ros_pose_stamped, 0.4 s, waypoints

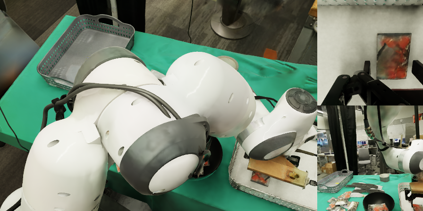R 514 -253 42, 1 -5 -100, -23 97 -5, 64. Camera 10 -227 961, 45 32 -83, 58 -82 0
pose: {position: {x: 0.5138, y: -0.2530, z: 0.0419}, orientation: {x: -0.116, y: 0.993, z: -0.027, w: 0.003}}
gripper: {position: 0.0638}

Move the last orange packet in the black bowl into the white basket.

pose: {position: {x: 0.5043, y: -0.2241, z: 0.1483}, orientation: {x: 0.033, y: 0.999, z: -0.033, w: -0.007}}
gripper: {position: 0.0697}
